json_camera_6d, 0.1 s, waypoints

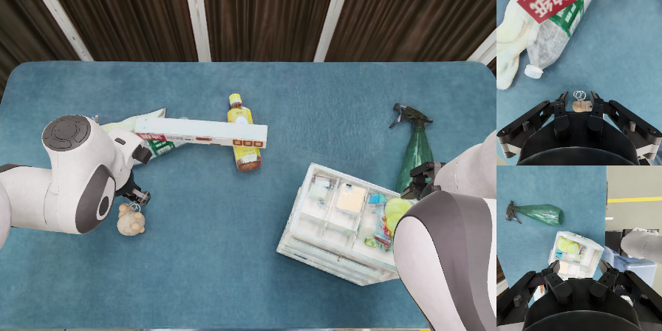R 257 93 560, -2 37 93, -6 93 -37, 85. L -274 69 832, -1 36 93, 89 44 -16, 47. Camera 863, 1 -37 -93
{"right": {"position": [0.257, 0.093, 0.560], "rotation": [0.998, 0.060, -0.002, -0.057, 0.927, -0.372], "gripper": 0.085}, "left": {"position": [-0.274, 0.069, 0.832], "rotation": [0.463, -0.823, 0.328, 0.886, 0.436, -0.157], "gripper": 0.047}}

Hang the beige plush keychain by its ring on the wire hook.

{"right": {"position": [0.257, 0.093, 0.560], "rotation": [0.998, 0.060, -0.002, -0.057, 0.927, -0.372], "gripper": 0.085}, "left": {"position": [-0.274, 0.078, 0.839], "rotation": [0.465, -0.823, 0.328, 0.885, 0.437, -0.158], "gripper": 0.047}}
